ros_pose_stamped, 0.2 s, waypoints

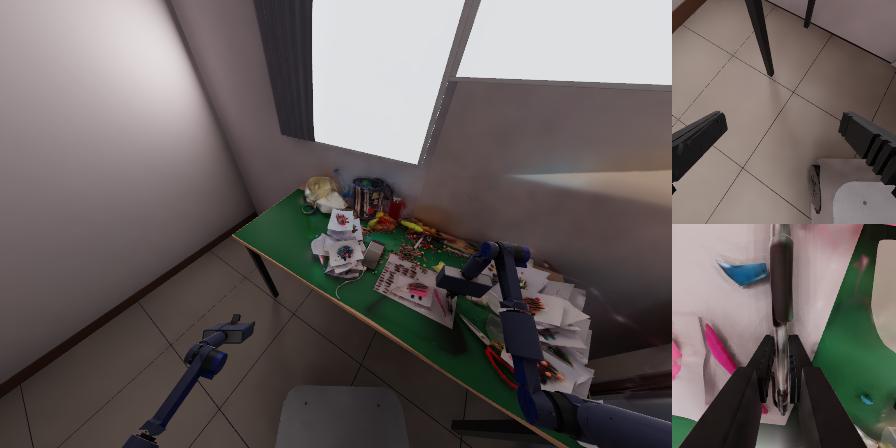R 532 -430 16, 0 0 -100, -30 -95 0, 10. L 463 437 -138, 56 1 -83, 1 -100 0, 82. Base. Camera 176 -1 746, 72 3 -69, 2 -100 -2
right_pose: {position: {x: 0.5316, y: -0.4298, z: 0.0164}, orientation: {x: -0.988, y: 0.153, z: 0.001, w: 0.001}}
right_gripper: {position: 0.0096}
left_pose: {position: {x: 0.4629, y: 0.4369, z: -0.1383}, orientation: {x: -0.956, y: -0.007, z: -0.295, w: 0.001}}
left_gripper: {position: 0.0820}
base: {forward: 0.0000, left: 0.0000, turn_left: 0.000}

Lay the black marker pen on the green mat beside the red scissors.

right_pose: {position: {x: 0.5151, y: -0.4131, z: 0.0624}, orientation: {x: -0.997, y: 0.083, z: -0.001, w: 0.004}}
right_gripper: {position: 0.0043}
left_pose: {position: {x: 0.4630, y: 0.4368, z: -0.1383}, orientation: {x: -0.955, y: -0.007, z: -0.296, w: 0.000}}
base: {forward: -0.0002, left: -0.0003, turn_left: 0.000}
